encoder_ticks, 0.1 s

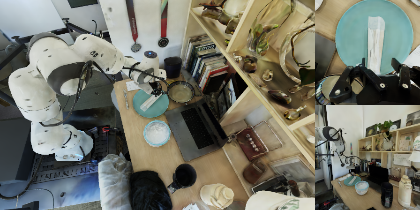R joints 10 22 19 -125 -13 145 -2, 491 271 87, 0 -2 -100, -62 79 -1, 72. Camera 415 -328 954, 9 50 -86, 98 -18 0
2163,2294,2259,629,1904,3694,2027,72

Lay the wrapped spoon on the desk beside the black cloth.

2175,2344,2238,620,1875,3770,2052,72
